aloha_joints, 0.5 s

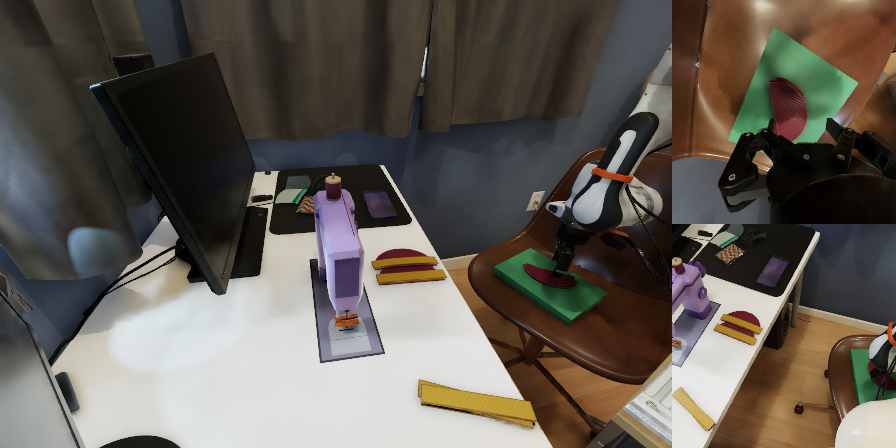R joints -33 55 0 -128 -17 183 -44, 374 -224 -173, -2 2 -100, -47 88 2, 89. Camera 98 691 460, 74 -39 -55, -48 -88 -2
[-0.577, 0.963, -0.007, -2.239, -0.291, 3.195, -0.765, 1.00]

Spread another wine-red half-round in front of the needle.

[-0.572, 1.076, -0.022, -2.139, -0.296, 3.229, -0.777, 1.00]
